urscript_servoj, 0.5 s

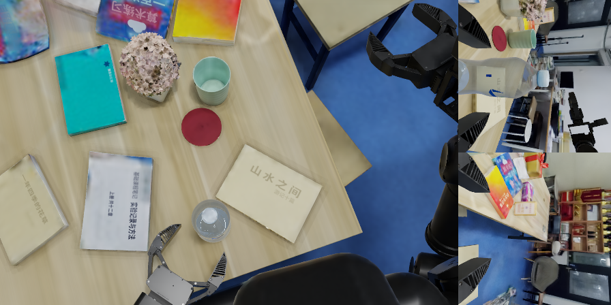R joints -1 -11 -29 -146 0 69 45, 479 -342 267, 94 24 -25, 25 -97 1, 94. L joints 58 22 1 -138 6 -9 -32, 229 78 116, 63 -76 -15, -77 -64 1, 94. Camera 162 54 1017, 22 -7 -97, -31 -95 0
servoj([-0.0239, -0.1860, -0.5009, -2.5503, -0.0066, 1.2016, 0.7866]) # right
rq_move(0) # right
servoj([1.0159, 0.3845, 0.0161, -2.4059, 0.0998, -0.1540, -0.5645]) # left
rq_move(0) # left

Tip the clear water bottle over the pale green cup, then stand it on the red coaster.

servoj([0.8488, 0.3801, -0.1205, -2.3969, 0.0441, -0.0238, -0.5018]) # left
rq_move(9) # left
